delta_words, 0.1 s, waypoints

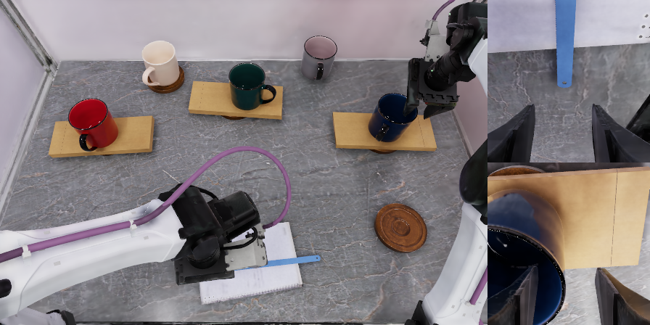R 392 608 480, 3 94 34, 99 1 -11, 40. L -108 659 142, -1 100 0, 12 0 -99, 37. Camera 718, 0 87 49, 100 1 0

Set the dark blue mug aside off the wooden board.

R up 1 away 11 tipaway 3 tipright 1 open 1 L tipaway 0 open 1
